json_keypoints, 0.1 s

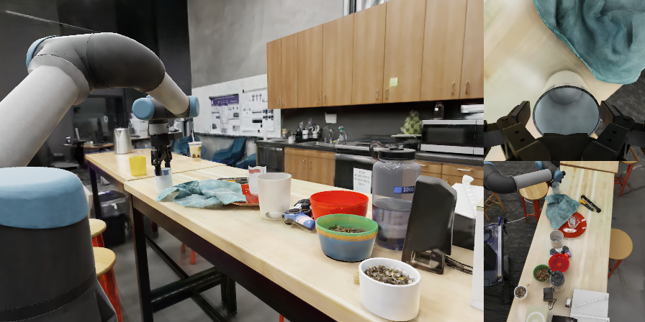R 608 568 84, 0 -1 -100, -87 -49 0, 85. Camera -105 -403 291, 77 61 -15, 62 -79 -5
{"arm": {"points": [607.4, 568.8, 203.7, 653.4, 593.8, 83.7, 562.2, 542.5, 83.7]}}

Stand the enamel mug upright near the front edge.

{"arm": {"points": [605.9, 569.9, 198.6, 634.2, 584.9, 78.5, 577.9, 553.3, 78.6]}}
